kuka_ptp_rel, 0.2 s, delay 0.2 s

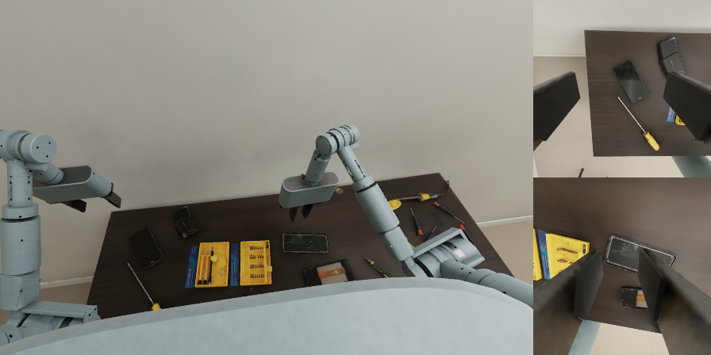R joints 129 -86 -112 -83 25 115 20, 413 -165 156, 1 11 -99, 12 -99 -11, 36. L joints -110 -89 103 -116 -3 123 -15, 468 402 257, 21 -1 -98, 0 -100 1, 88. Base. Head -9 52. Camera 25 -11 864, 61 -8 -79, -14 -99 0

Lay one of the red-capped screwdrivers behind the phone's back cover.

R: PTP_REL {A1 -5.09, A2 8.93, A3 10.25, A4 4.90, A5 0.10, A6 -5.54, A7 -9.30}
R: GRIP(33.8)
L: GRIP(86.9)
